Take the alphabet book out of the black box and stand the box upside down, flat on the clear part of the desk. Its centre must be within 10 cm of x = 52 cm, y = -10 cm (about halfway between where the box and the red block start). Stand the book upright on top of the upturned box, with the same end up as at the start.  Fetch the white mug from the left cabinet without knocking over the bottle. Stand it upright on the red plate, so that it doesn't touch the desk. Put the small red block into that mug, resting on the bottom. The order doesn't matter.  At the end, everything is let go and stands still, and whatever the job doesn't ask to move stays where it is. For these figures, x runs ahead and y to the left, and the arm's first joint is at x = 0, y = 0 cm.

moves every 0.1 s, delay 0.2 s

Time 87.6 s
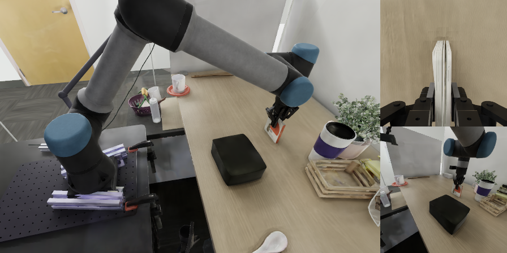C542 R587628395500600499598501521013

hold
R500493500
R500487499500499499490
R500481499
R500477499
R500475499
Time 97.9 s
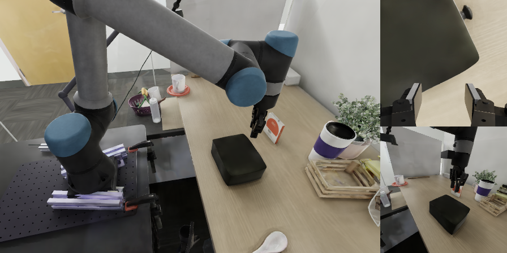C542 R555612370500600500526500597043

R518499516500517499500
R519499517500518500500
R517499516500517500500
R518499516500517500500
R518499516500517500500
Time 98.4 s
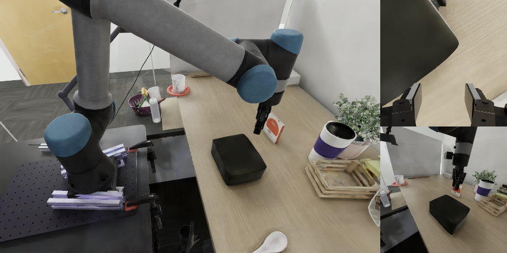C542 R560612375500600500543500590043

R519499517500518500500
R517499516500517500500
R517500516500517500500
R518500517500517500500
R518500517500518500500
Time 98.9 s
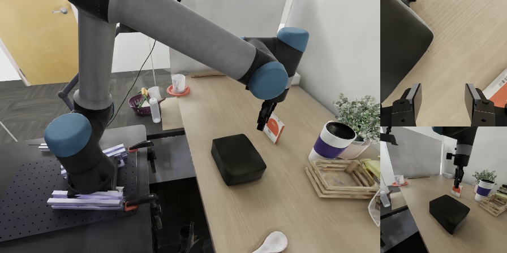C542 R565613379500600500559500581043

R517499516500517500500
R517499516500517500500
R518499516500517500500
R519499517500518500500
R517499516500517500500
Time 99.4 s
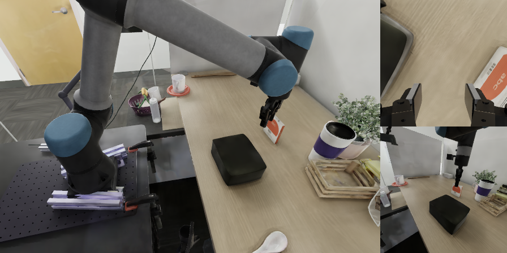C542 R570613383500600500573500569043

R517499516500516500500
R516499515500516500500
R515499515500515500500
R515499514500514500500
R513499513500513500500
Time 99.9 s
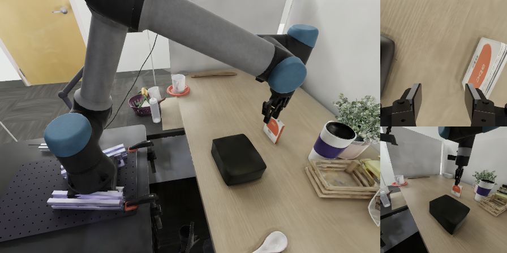C542 R575613387500600500583500555043

R512499513500512500500
R511499512500511500500
R510499511500510499500
R509499510500509499500
R509499509500508500500
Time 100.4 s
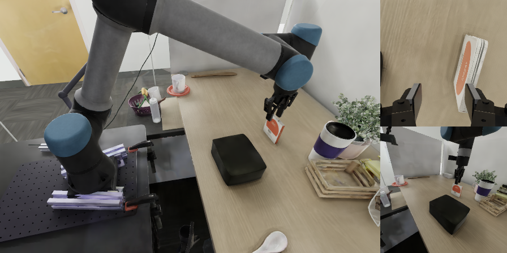C542 R579613390500600500590500544043

R508499508500507500500
R507499507500506500500
R506499507500506500500
R506499507500505500500
R505499506500505500500
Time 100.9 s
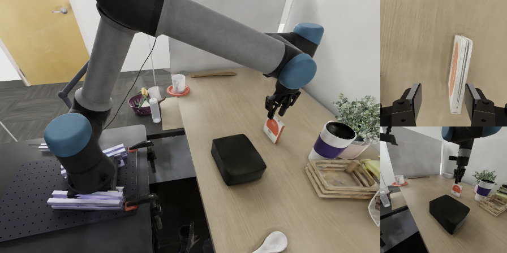C542 R581613392500600500593500536043

R505499506500504500500
R504499505500503500500
R503499505
R503499505500503500500
R503499505
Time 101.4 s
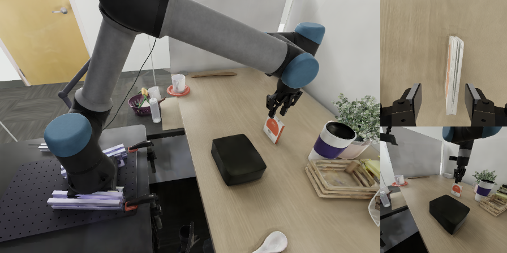C542 R583613393500600500595500532043

R503499505500503500500
R503499505500503500500
R503499505500503500500
R503499505500503500500
R504499505500503500500
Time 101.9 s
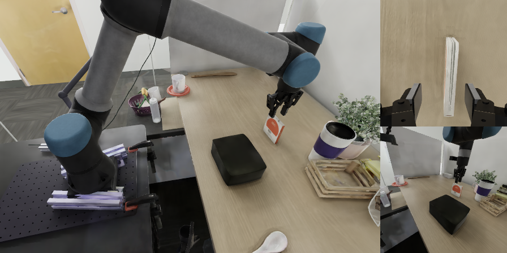C542 R583613394500600500596500529043

R504499505500503500500
R503499505500503500500
R502499504
R502499503
R501499503
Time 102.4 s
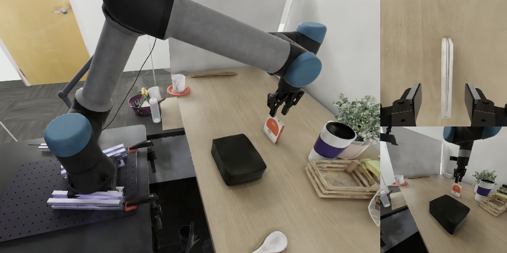C542 R584613395500600500596500526043

R501499502
R500499502
R500499502
hold
hold
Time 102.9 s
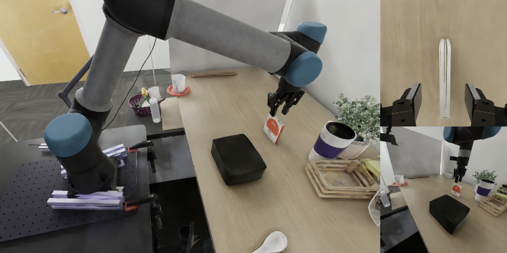C542 R585613395500600500597500525043

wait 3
R501516498
R503546497
R502562496
R502555496
R501540496
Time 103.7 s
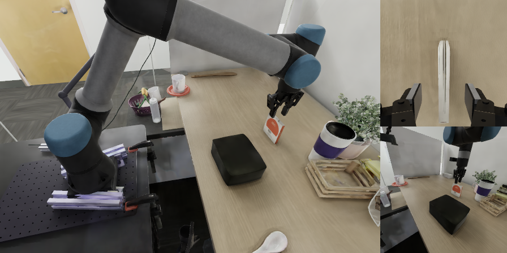C542 R585618396500600500597500526043

R500523497
R500512497
R499507497
R499503498
R499501498
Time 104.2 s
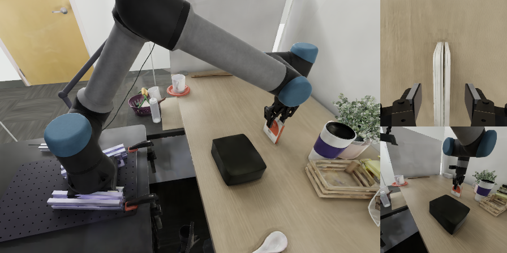C542 R585628395500600500597500526043

hold
hold
R500498500
R501498501
R501498501
R501498501
R501498501
R501498501
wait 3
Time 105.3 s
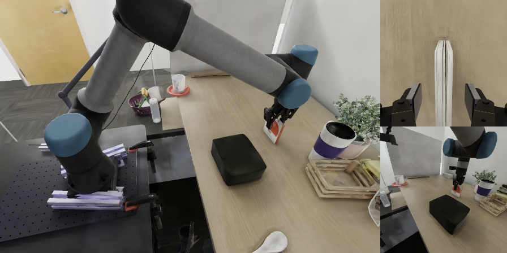C542 R585629394500600500597500526043

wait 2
R499500500500500500460
R499500500500500500460
R499500500500500500460
hold
R500500500500500500466
R500500500500500500482
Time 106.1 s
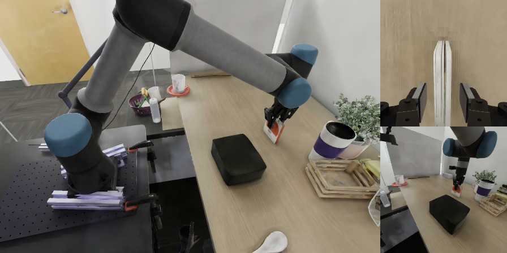C542 R585628395500600500597500526019

R500500500500500500487
R500500500500500500487
R501485500500500500487
R502453500
R501420500
R500411500
R499427500
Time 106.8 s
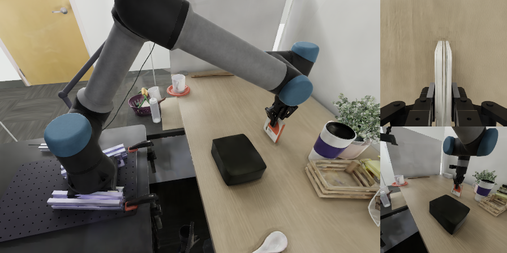C542 R585623395499600500597501526013

R499451500
R499472500
R500486500
R500493500
R501496500
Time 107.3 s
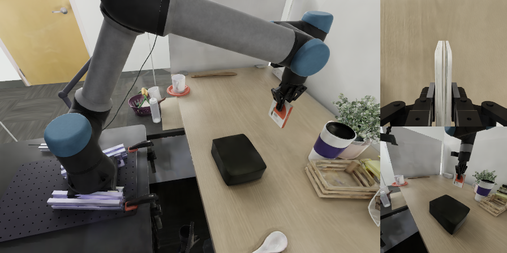C542 R585606395499600500597501526013

R501497500
hold
hold
hold
hold
